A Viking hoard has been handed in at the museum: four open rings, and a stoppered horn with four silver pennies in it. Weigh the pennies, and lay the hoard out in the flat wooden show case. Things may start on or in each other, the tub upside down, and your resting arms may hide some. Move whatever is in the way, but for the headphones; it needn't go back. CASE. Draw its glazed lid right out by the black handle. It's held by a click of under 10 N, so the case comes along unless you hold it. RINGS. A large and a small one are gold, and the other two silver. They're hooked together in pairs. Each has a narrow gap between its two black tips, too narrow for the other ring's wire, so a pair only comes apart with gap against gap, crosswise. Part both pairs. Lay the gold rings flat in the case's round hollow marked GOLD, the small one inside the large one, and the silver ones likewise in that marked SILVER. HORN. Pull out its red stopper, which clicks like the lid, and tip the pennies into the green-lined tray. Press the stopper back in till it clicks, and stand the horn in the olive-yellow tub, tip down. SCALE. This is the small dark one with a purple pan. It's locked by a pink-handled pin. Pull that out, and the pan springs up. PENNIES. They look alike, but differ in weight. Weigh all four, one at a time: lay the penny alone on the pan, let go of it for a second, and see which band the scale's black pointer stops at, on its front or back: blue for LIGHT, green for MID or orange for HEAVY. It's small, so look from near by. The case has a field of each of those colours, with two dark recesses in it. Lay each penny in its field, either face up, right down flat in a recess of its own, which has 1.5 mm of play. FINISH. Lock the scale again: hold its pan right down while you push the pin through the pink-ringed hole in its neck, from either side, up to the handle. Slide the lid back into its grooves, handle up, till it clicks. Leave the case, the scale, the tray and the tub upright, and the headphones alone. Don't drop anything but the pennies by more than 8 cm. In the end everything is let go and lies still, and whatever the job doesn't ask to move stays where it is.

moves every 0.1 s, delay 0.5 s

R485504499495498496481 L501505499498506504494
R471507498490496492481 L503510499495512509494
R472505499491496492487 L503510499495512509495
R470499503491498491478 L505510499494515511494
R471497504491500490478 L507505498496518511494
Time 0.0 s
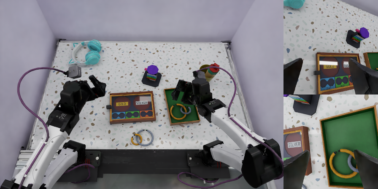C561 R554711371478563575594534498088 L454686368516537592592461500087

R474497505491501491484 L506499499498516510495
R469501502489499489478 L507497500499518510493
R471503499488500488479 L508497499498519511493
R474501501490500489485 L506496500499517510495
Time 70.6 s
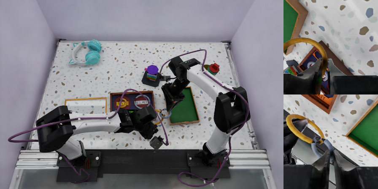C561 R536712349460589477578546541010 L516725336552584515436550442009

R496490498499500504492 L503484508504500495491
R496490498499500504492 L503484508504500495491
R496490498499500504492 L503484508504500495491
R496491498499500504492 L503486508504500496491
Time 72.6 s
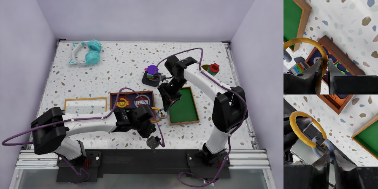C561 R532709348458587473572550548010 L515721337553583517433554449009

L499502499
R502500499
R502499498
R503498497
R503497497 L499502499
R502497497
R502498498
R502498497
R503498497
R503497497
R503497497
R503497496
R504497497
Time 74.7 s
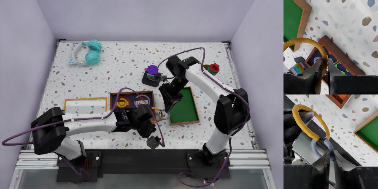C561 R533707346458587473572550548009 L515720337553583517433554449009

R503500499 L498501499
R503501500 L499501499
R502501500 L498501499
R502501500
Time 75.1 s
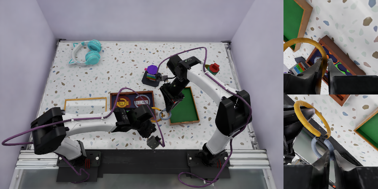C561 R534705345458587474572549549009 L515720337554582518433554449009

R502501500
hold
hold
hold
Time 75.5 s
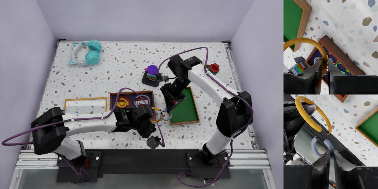C561 R535704344458587473572549549009 L515721337553583517433554449009

hold
hold
hold
hold
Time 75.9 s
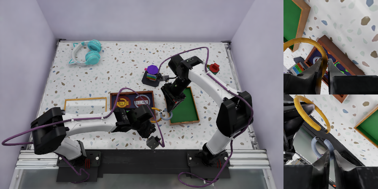C561 R536704344458587474572549548009 L514721337553583517433553449009

L491500506492497500491
L482501512484494499491
R497498502502500501492 L474501517477492498491
R495497504503500502492 L473498516474492496491
R486503515505500502492 L480494509475495495491
R477510525507500503492 L487491505476497494491
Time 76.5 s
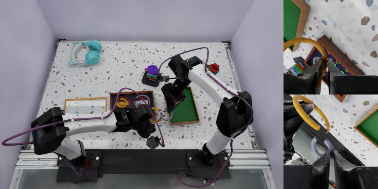C561 R536704344458587473572549548009 L514721337553583517433553449009

R470516534509501504492 L491492503478499494491
R465520542510501504492 L490496502478499495491
R462521545511502504492 L488500502478499496491
R460520548512502505492 L487500502478498496491
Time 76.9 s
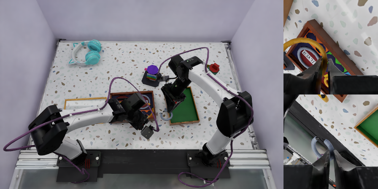C561 R536704344458587473572550549009 L504724344550587508439541432009

R469514538511502504492 L494498500483500495491
R469514538511502503492 L494496500483500495491
R468515540511502503492 L493496501482500495491
R463518546512502503492 L489496505480498495491
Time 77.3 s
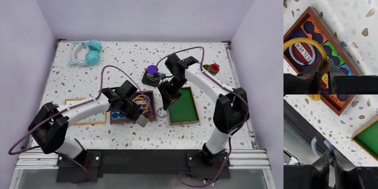C561 R531708350456587477571549550009 L498723348553585496446530421009

R470516538511502502492 L493496502484499495491
R471518538512502502492 L492496499483499495491
R470517540513502502492 L492495499482498494491
R465521546514503503492 L488495505479496494491
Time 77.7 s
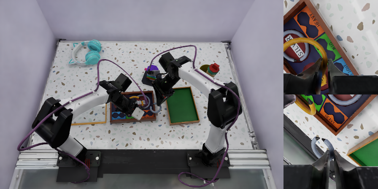C561 R523713358453587483570548553009 L493723350554583486450518415009

R469532541512503502492 L483496508476495494491
R476537532510502501492 L482496506474495493491
R483531525508502500492 L487494500477496493491
R487522518507502500492 L488495497477496493491
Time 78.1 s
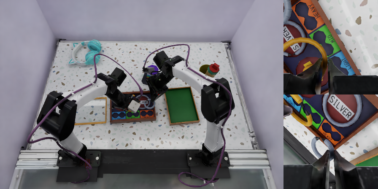C561 R517718366450586488569547555009 L489724352555580478454507412009

R491515513505502499492 L490495496477495493491
R492511510504502499492 L494495497480496493491
R493510508504502498492 L497500496484497494491
R493510508503501498492 L502500492489498494491
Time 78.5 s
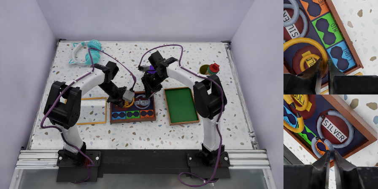C561 R511726374448585494568545558009 L482725359559575469461493408009

R493510507503501498492 L504501493492499494491
R494509506503501499492 L504502496493498495491
R496505506 L503505496493498495491
R498500506 L503507496493498495491
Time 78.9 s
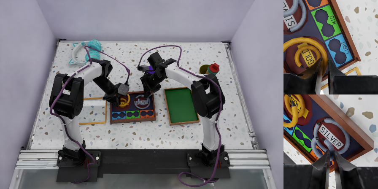C561 R510728376447585496568545558009 L477726360561568461464480409009

R500499503 L503508496494498495491
L503507497495498495491
L504505496494498495492
L504503496494497495491
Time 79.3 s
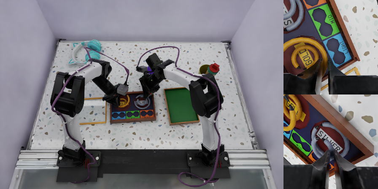C561 R508731376449586497569543559009 L477728359562567458464477410009

L503501495494497496491
L503500495494497496491
L503500494494497496491
L503500494494497496492
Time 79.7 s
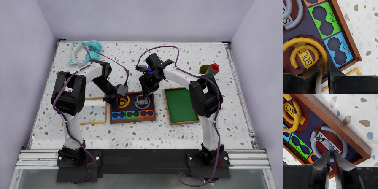C561 R508731378448586500569542559009 L477730360562567458463477410009

L503500494494498496491
L503500496495499497491
L502499496497499498491
L501497497
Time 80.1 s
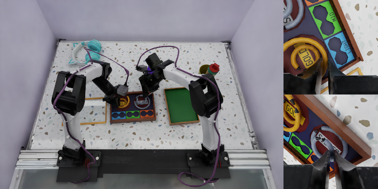C561 R508731378448586500569542559009 L477730360562567458463477410009

L500497498
L499497498
L499498499
L499498499
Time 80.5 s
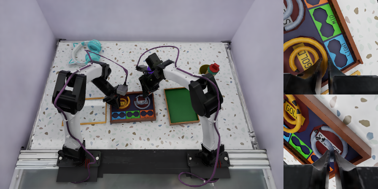C561 R508731378448586500569542559009 L478731359565563457465475410009

L499498500
L499498500
L499498501
L499498501
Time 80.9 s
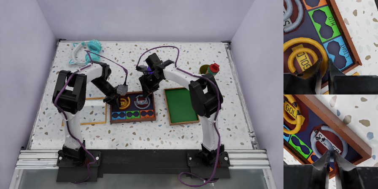C561 R508731378449586499569542559009 L478731359566561456465474410009

L499498501
L500498501
hold
hold
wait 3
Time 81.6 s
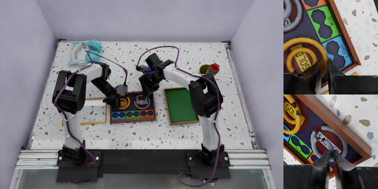C561 R508731378449586499569542559009 L478730358566561456465474410009

R499502500 L499504500501501499491
R499505500 L499507501
R498508500499499500492 L499510501502502497492
R498508501 L499510502502501497491
R497509502 L500513503502501497491
R496512502 L501514503
R496513502 L502514504
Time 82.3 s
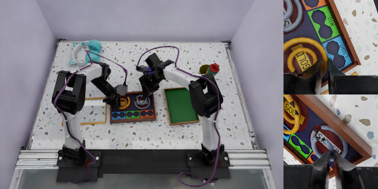C561 R508731377449586499569542559009 L478730358566561457465474410009

R496512502 L502513504
R496511502 L502511504
R496511502 L502511503
R496511502 L502510503
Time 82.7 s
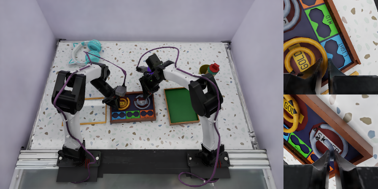C561 R508732377449586498569542559009 L477731358566561456463475410009

R496510502 L502510502
R497510502 L502509502
R498507501500499500514 L501506501499499499514
R498503500500499501510 L501502501500499499509
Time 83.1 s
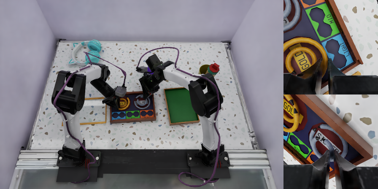C561 R508732377449586498569542559009 L477732358566561457462478410009

R499499500501499501508 L501500500500500499508
hold
hold
hold
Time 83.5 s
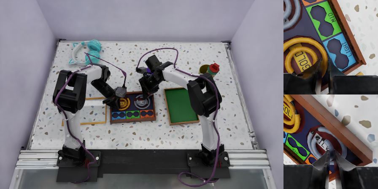C561 R508734377449586498569542559009 L477734358566561457462477410009

hold
hold
hold
hold
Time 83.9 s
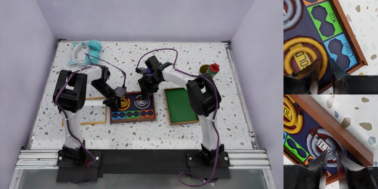C561 R507735377448586498569543559019 L477735359567560457463478410018

R500498501
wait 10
R500490500 L500492500
R500482500 L500484500
R506468502501503499500 L500472501
R511455506502506499500 L500462501
R523454511505513498505 L500466501
R534460513507519496505 L500473499
